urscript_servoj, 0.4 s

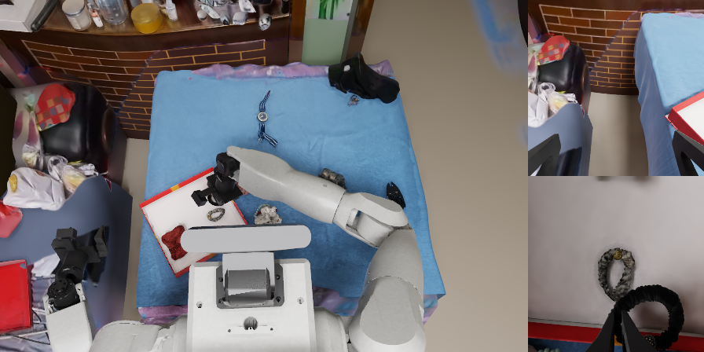R joints -47 -20 73 87 19 -26 79, 483 107 77, -17 25 -95, 84 55 -1, 6. L joints -38 12 34 -121 20 23 22, 382 482 160, 93 0 -37, 0 -100 0, 89. Camera -35 -30 1343, 43 0 -90, -5 -100 -2
servoj([-0.8287, -0.3467, 1.2744, 1.5135, 0.3288, -0.4460, 1.3718]) # right
rq_move(238) # right
servoj([-0.6570, 0.2111, 0.5942, -2.1152, 0.3551, 0.4091, 0.3916]) # left
rq_move(3) # left

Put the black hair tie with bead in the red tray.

servoj([-0.8724, -0.1850, 1.3082, 1.3256, 0.3268, -0.3877, 1.3500]) # right
rq_move(252) # right
